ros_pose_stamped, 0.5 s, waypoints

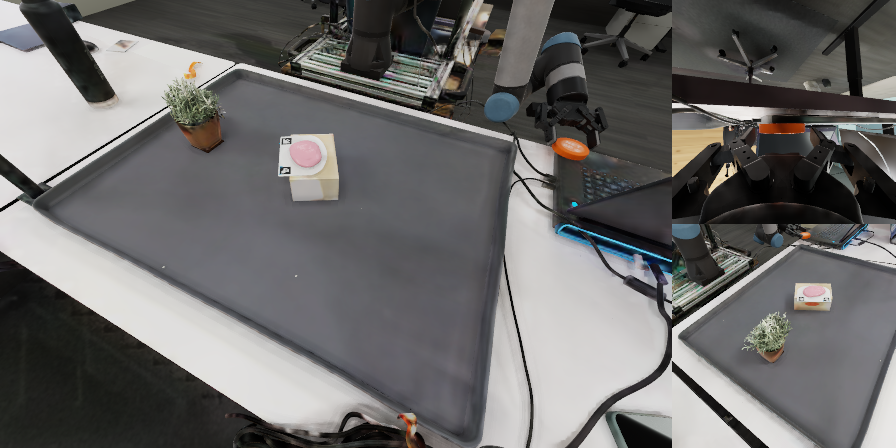R 215 588 36, 90 29 -34, -31 95 0, 85. Camera 921 311 408, -55 -24 -80, -43 90 3
pose: {position: {x: 0.2151, y: 0.5885, z: 0.0362}, orientation: {x: -0.127, y: 0.808, z: 0.090, w: 0.568}}
gripper: {position: 0.0849}

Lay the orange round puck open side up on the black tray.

pose: {position: {x: 0.2181, y: 0.5880, z: 0.0354}, orientation: {x: -0.126, y: 0.809, z: 0.089, w: 0.568}}
gripper: {position: 0.0850}
